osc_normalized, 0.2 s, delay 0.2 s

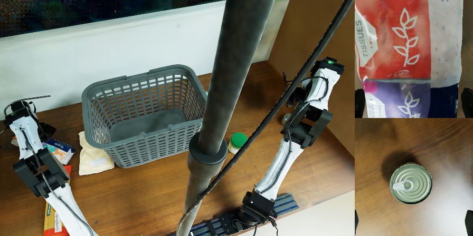R 318 -647 137, 13 -14 -98, -48 -87 6, 104. L 531 456 44, 21 20 -96, 79 -61 5, 91. Camera -110 53 886, 57 -18 -80, -31 -95 0

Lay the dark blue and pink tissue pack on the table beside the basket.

[0.000, 0.000, 0.000, 0.000, 0.000, 0.000, -1.00, 0.004, 0.002, 0.008, 0.002, -0.005, -0.011, -0.46]
